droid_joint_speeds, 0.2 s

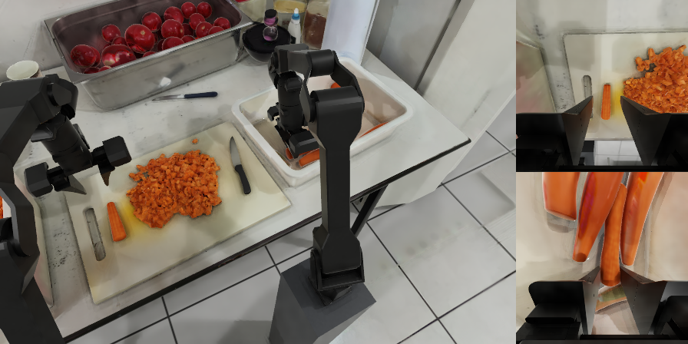R joints -17 124 90 -72 3 81, 323 -338 23, -27 2 -96, -95 13 27, 23. L joints -16 122 106 -75 0 -16, 388 118 97, -3 0 -100, 0 -100 0, 42. Camera -112 -5 700, 51 -27 -82, -47 -88 1

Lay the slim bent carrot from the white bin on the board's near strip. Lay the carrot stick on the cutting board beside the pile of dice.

[0.01, -0.14, 0.29, -0.40, 0.00, -0.02, 1.00, 0.00, -0.02, -0.06, 0.05, 0.01, -0.01, 0.51]
